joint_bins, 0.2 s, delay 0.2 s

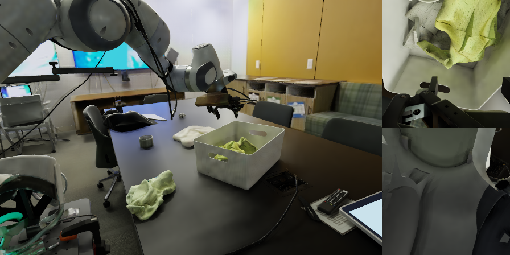R joints 20 48 5 -75 -8 153 -10, 794 348 258, 45 19 -87, -58 80 -13, 82. Camera 269 -441 505, 38 88 -29, 91 -41 -5

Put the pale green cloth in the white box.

130 116 128 110 128 126 132 235
